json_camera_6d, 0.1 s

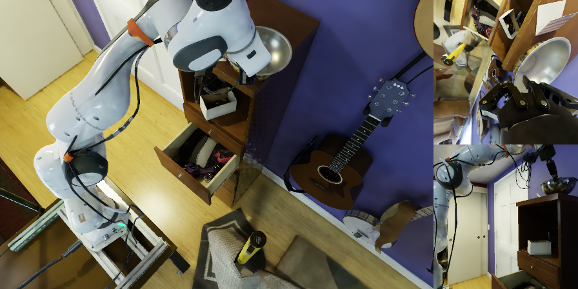R 108 -206 789, 33 15 93, 16 -98 10, 34. Camera 1284, 0 -45 -89
{"arm": {"position": [0.108, -0.206, 0.789], "rotation": [-0.930, -0.118, 0.348, 0.161, -0.982, 0.097], "gripper": 0.034}}

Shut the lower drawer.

{"arm": {"position": [0.085, -0.197, 0.749], "rotation": [-0.931, -0.119, 0.345, 0.161, -0.982, 0.097], "gripper": 0.035}}
